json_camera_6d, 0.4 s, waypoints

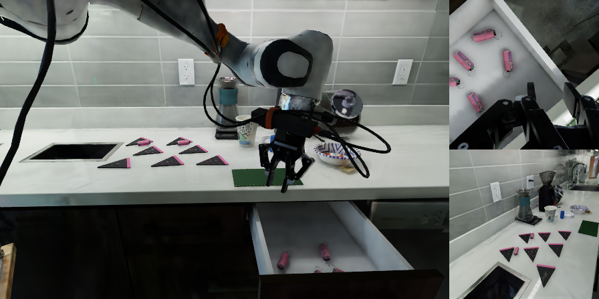R 130 87 598, -19 95 24, -78 -29 55, 37. Camera 351, 0 -93 -38
{"arm": {"position": [0.130, 0.087, 0.598], "rotation": [-0.594, 0.083, -0.800, -0.782, -0.295, 0.549], "gripper": 0.037}}

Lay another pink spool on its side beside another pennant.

{"arm": {"position": [0.164, 0.224, 0.606], "rotation": [-0.484, 0.054, -0.873, -0.850, -0.264, 0.455], "gripper": 0.037}}
